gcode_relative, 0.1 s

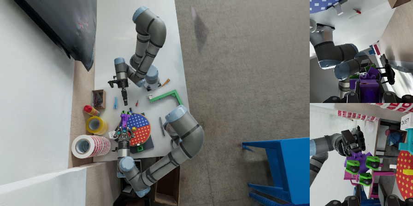R 278 -114 312, 26 94 -21, 9 -24 -97, 30. L 345 19 307, -34 -92 -21, 86 -39 33, 27. Camera 219 244 1429, -11 -24 -96, -91 42 0

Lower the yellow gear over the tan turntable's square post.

T1 G91 G1 X-0.5 Y-4.6 Z-0.6 A-0.5 B1.4 C-1.1 S30.6
T2 G91 G1 X-0.7 Y-0.9 Z-1.3 A1.1 B-1.3 C-0.9 S0.1
